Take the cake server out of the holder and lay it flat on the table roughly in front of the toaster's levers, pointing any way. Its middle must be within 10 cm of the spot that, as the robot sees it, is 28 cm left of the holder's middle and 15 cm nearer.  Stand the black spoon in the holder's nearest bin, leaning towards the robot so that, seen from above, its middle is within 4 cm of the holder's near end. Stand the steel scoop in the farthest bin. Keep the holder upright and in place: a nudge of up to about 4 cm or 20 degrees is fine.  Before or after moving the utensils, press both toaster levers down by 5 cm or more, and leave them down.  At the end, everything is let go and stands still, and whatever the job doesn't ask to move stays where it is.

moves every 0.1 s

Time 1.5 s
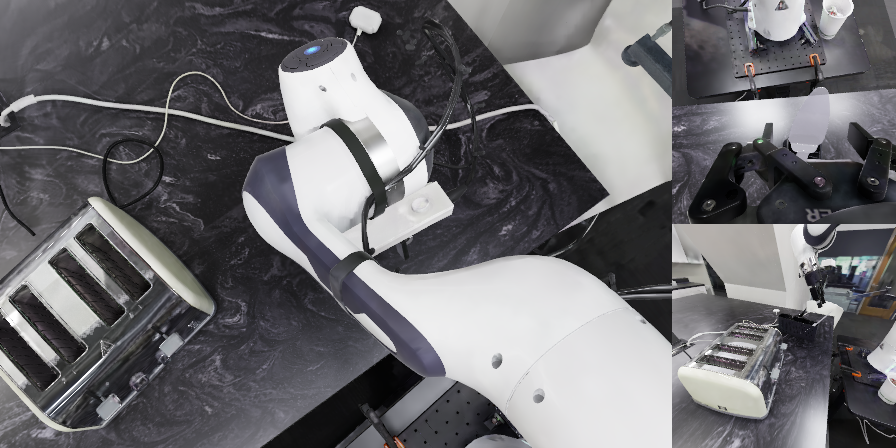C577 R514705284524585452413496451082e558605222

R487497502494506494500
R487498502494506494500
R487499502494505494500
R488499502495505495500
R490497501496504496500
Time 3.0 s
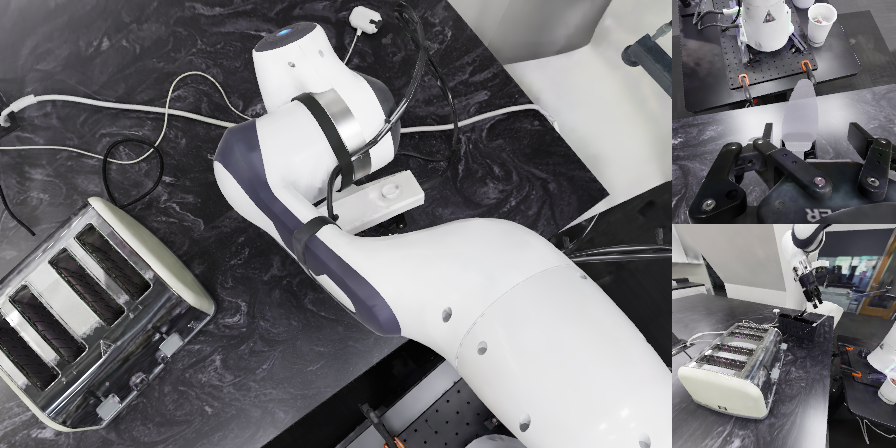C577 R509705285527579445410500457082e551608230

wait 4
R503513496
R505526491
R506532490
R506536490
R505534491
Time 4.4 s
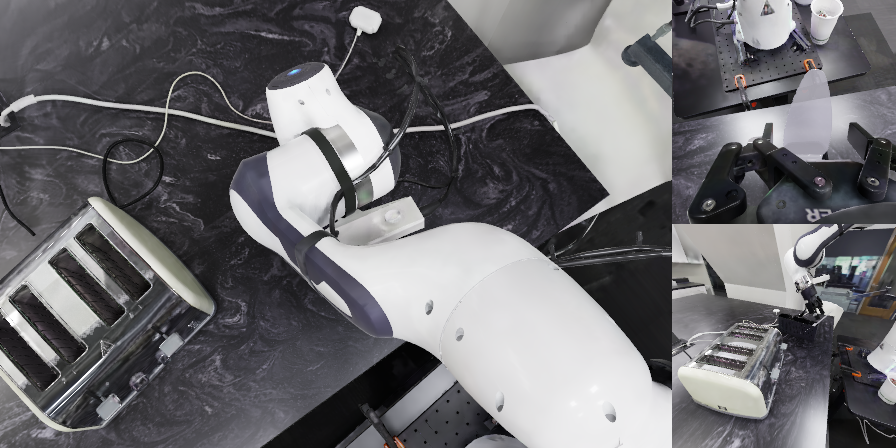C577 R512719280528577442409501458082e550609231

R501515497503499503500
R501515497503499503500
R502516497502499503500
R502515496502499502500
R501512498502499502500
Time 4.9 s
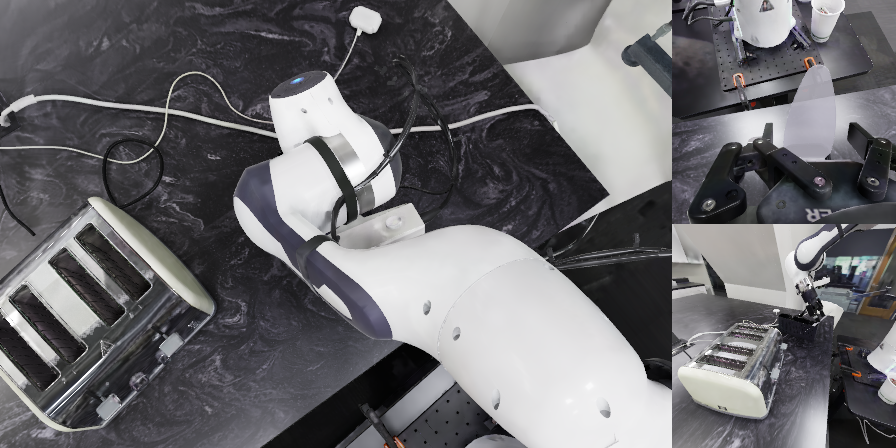C577 R513722279528577443409501458082e550609231

R501510499502499502500
R500509500502499503500
R500508500502499503500
R500508500502499503500
R501506499502499502500
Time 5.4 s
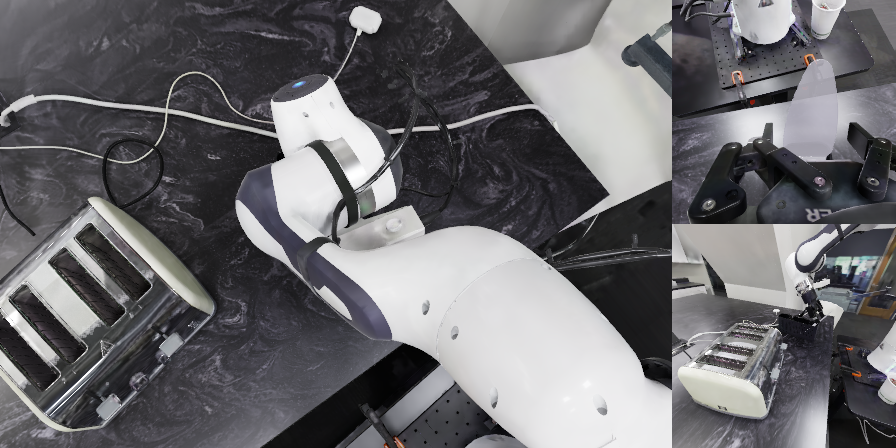C577 R512724279527578443409501458082e550609231

R501503499
hold
R501498499
R501497499
R501497499
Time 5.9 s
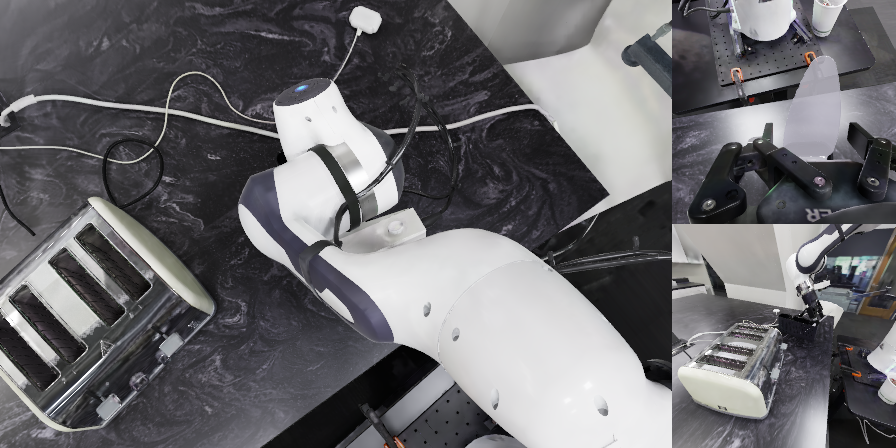C577 R513725279526579444409500458082e550609231

R500498499
hold
hold
hold
R501501501500500500460
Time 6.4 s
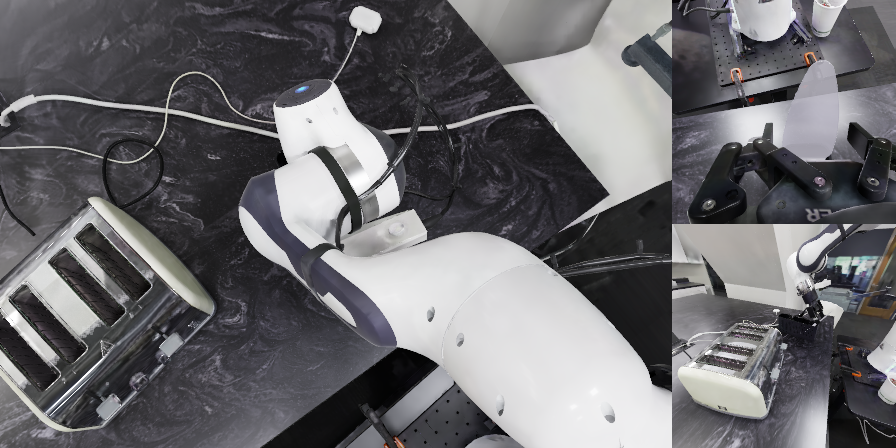C577 R512724278526579444410500457081e551608230

R501500501500500500460
R501500501500500500460
R501500501500500500460
R501500501500500500460
R501500501500500500460
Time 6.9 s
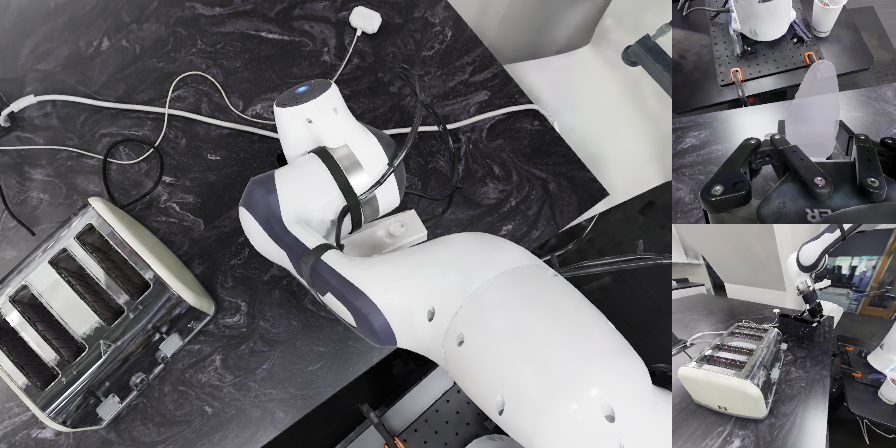C577 R512724278526579444410500457056e551608230

R501500501500500500460
R501500501500500500460
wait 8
R504479492
R508458484
R513437476
R516424470
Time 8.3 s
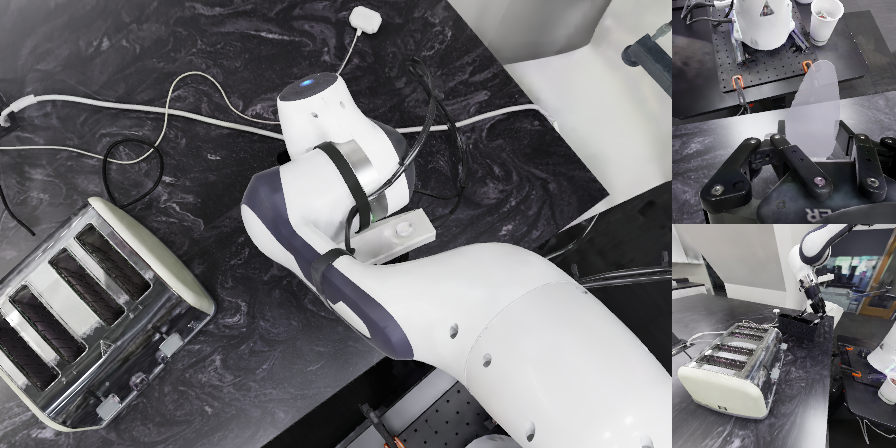C577 R514715276525579444410498457056e555607225

R517422468
R517426467502501497490
R502451467507504497490
R486475467512508497490
R474498467514510497490
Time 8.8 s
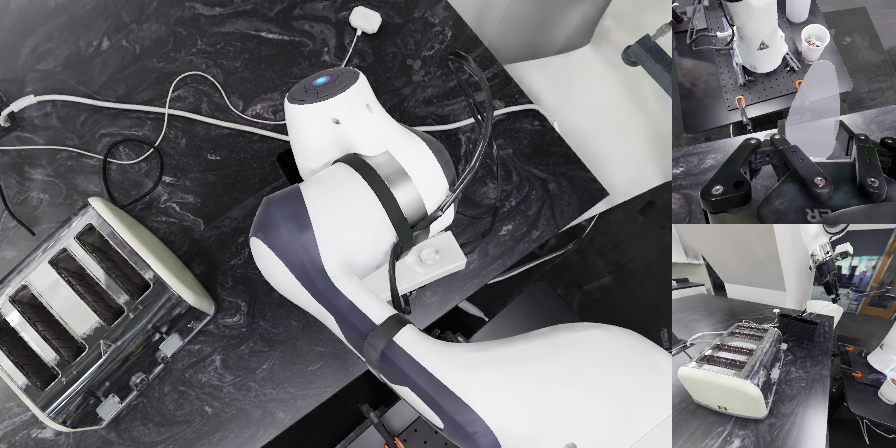C577 R514694266522583449408500460056e568603211

R465513469516512499490
R466518473514512500490
R467521475514512501490
R467523476515513501490
R468522478514512502490
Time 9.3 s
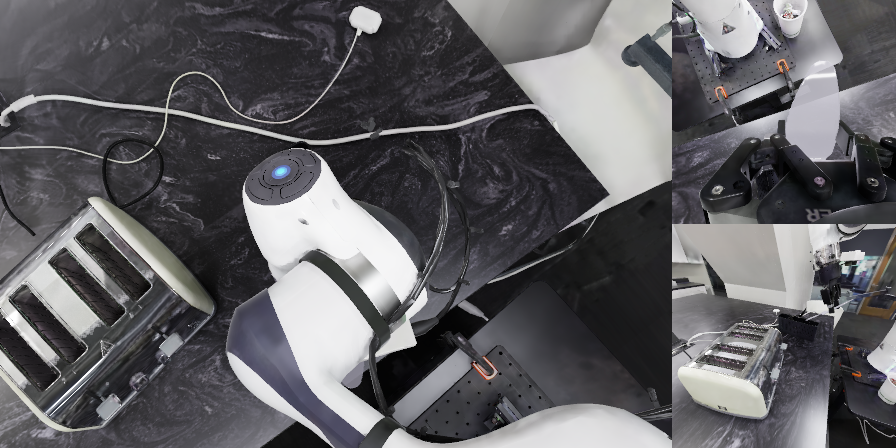C577 R501701259516592464404506472056e572603203

R468524477514512502490
R468526477514513502490
R469527477514513502490
R469529477514513502490
R469529477514513502490
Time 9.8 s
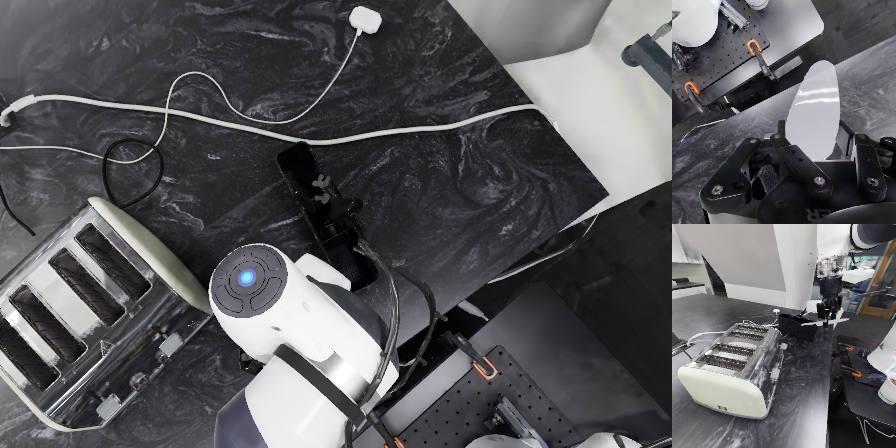C577 R489712252510598480401507486056e573604199

R469529478514513502490
R469530479514512502490
R469530480514512501490
R469531481514512501490
R468533483514512500490
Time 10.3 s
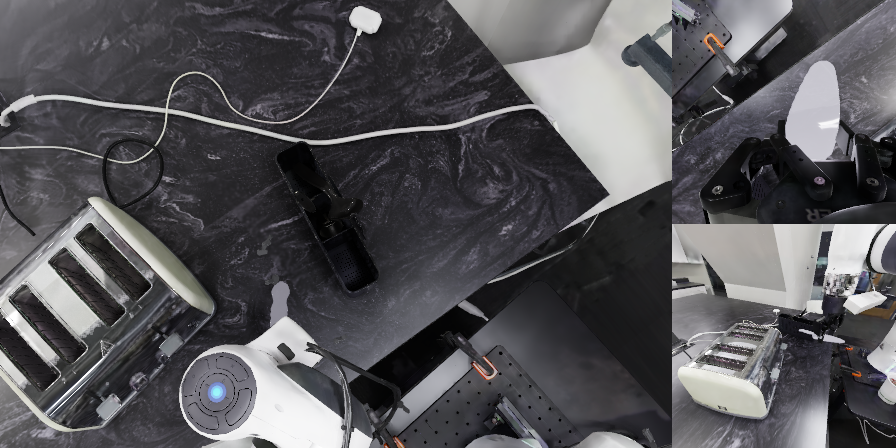C577 R478721245505600496400505500056e571604196

R468535484514511500490
R469534485513511500490
R476527489509508500490
R478523491507507500490
R480519495506507500490
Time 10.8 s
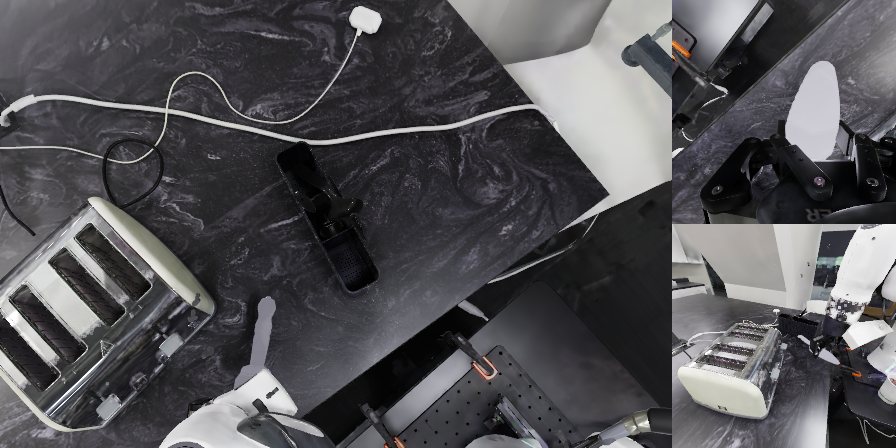C577 R468732239504599513401502511056e562604199

R481517495506507500490
R481515495505506500490
R482513495504505499490
R483512496503504499490
R484510496503504500490
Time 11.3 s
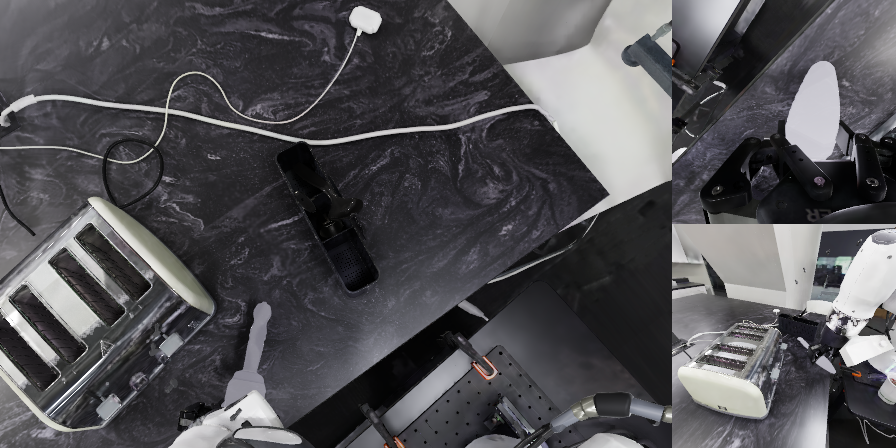C577 R465736237504598519401501516056e557604202

R484510497503504500490
R485510496502504500490
R486509496502504500490
R488507497
R489505498
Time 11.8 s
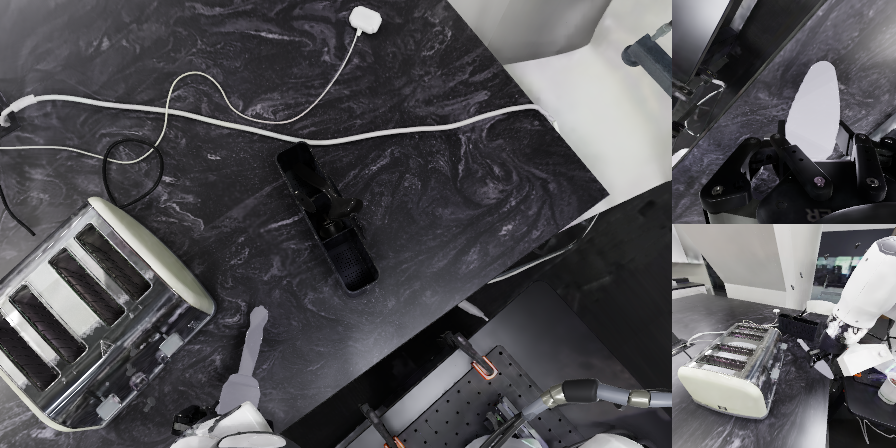C577 R463738236505597522402500519056e554604204

R491504499
R492503500
R492503500
R493503499
R494503499
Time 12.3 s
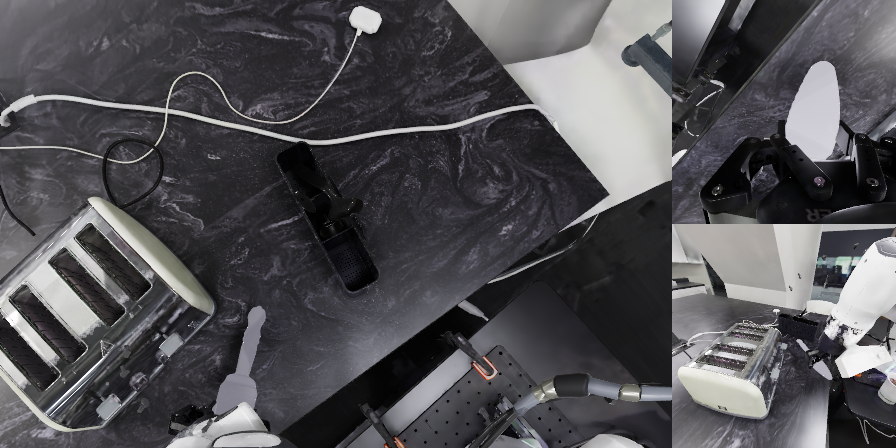C577 R461739236504597523402500520056e552605206

R496502499
R498501500
hold
hold
R502499500
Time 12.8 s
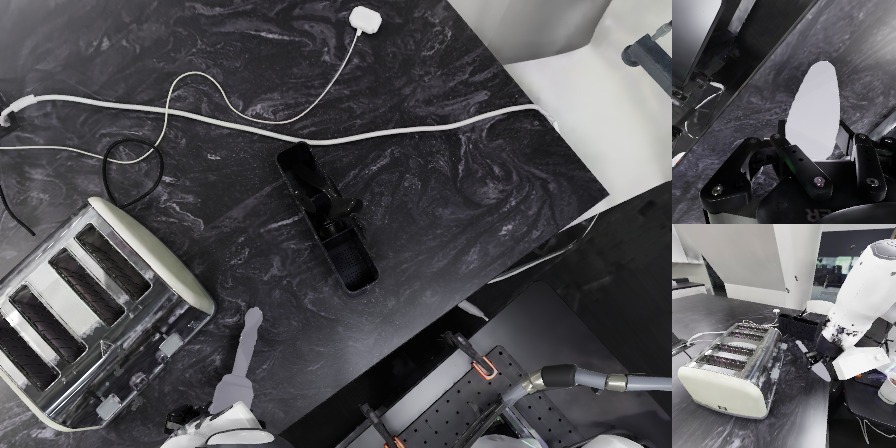C577 R460739236505597522402500521056e551605207

R502499500
R502499500
R502499500
R502499501
R502499501
R502499501
R502499500
R502499500
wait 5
R497513500
R494526499
R493529498
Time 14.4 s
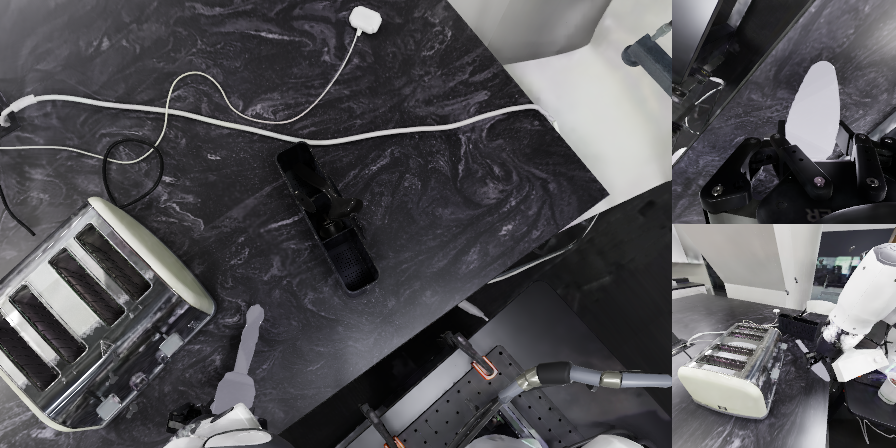C577 R461741237506597525402501521056e550605208

R490535495497500501490
R486535494496499502490
R485533495496499502490
R485530496496500502490
R486526496495500502490
